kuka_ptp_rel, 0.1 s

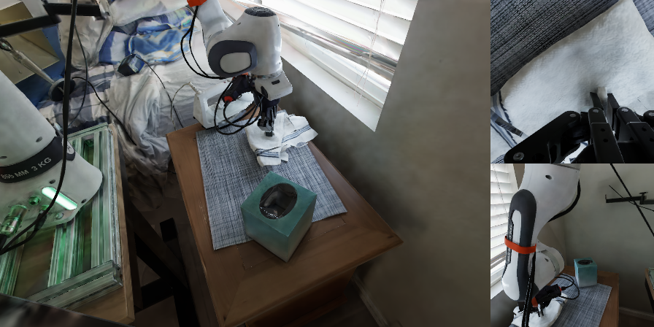R joints 20 43 -11 -123 26 165 32, 529 52 30, 1 0 -100, 70 71 0, 9. Camera 276 -500 552, 18 66 -73, 91 -40 -13

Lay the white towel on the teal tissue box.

PTP_REL {A1 0.78, A2 -1.59, A3 -0.86, A4 -0.84, A5 -0.45, A6 -0.95, A7 0.44}
GRIP(0.1)
